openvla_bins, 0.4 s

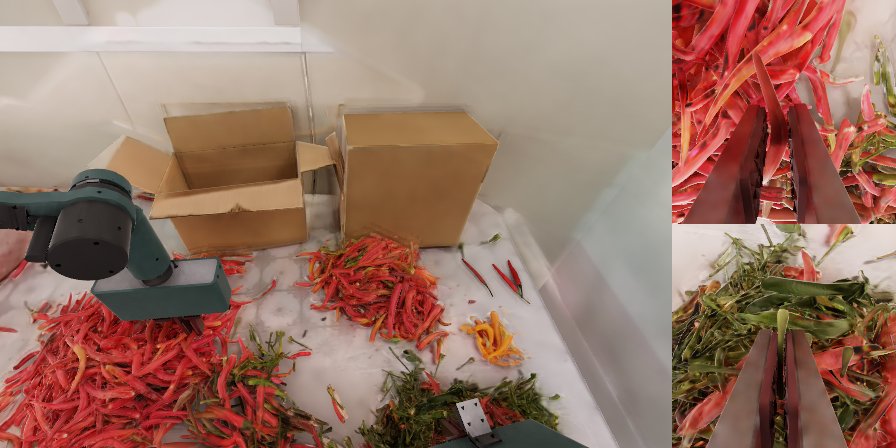R 152 271 423, -12 20 97, 98 -16 15, 2. L -230 165 517, 1 70 71, 100 -7 6, 8. Base. Camera 558, -1 -70 -71

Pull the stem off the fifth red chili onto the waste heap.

128 128 128 128 128 128 0 99 136 139 128 131 130 18 128 128 129
